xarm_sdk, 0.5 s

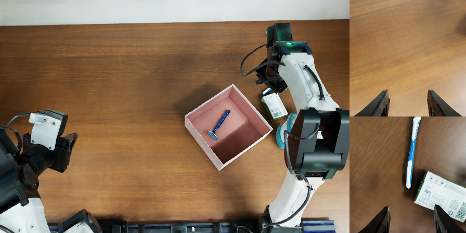R 440 -300 108, 22 -22 -95, -76 -65 -3, 39. L 224 272 250, 70 -24 -68, -32 -95 0, 35. Camera -1 7 920, 37 0 -93, -1 -100 -1
right.set_servo_cartesian([439.9, -299.6, 107.5, -178.3, -18.3, -50.0])
right.set_gripper_position(341)
left.set_servo_cartesian([224.1, 272.3, 249.7, 179.9, -47.5, -18.6])
left.set_gripper_position(302)

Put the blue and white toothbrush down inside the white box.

right.set_servo_cartesian([490.9, -353.3, 115.7, -177.6, -16.1, -55.1])
right.set_gripper_position(343)
left.set_servo_cartesian([224.0, 272.1, 250.0, 179.8, -47.5, -18.6])
left.set_gripper_position(306)
